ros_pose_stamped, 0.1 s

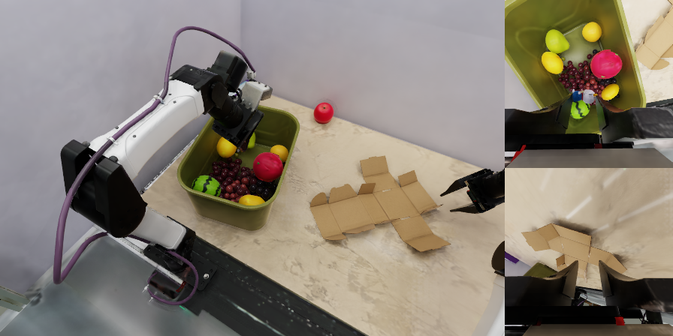R 502 -273 87, 18 26 -95, -59 -75 -32, 44. L 288 293 223, 52 -10 -85, -20 -98 -1, 43. Camera -133 13 741, 55 31 -78, 50 -87 1
right_pose: {position: {x: 0.5022, y: -0.2734, z: 0.0870}, orientation: {x: -0.933, y: 0.321, z: -0.044, w: 0.156}}
right_gripper: {position: 0.0443}
left_pose: {position: {x: 0.2885, y: 0.2932, z: 0.2228}, orientation: {x: 0.956, y: -0.098, z: 0.276, w: 0.025}}
left_gripper: {position: 0.0428}

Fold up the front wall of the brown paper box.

right_pose: {position: {x: 0.4987, y: -0.2724, z: 0.0920}, orientation: {x: -0.932, y: 0.325, z: -0.039, w: 0.158}}
right_gripper: {position: 0.0438}
left_pose: {position: {x: 0.2928, y: 0.2996, z: 0.2215}, orientation: {x: 0.948, y: -0.107, z: 0.298, w: 0.029}}
left_gripper: {position: 0.0366}
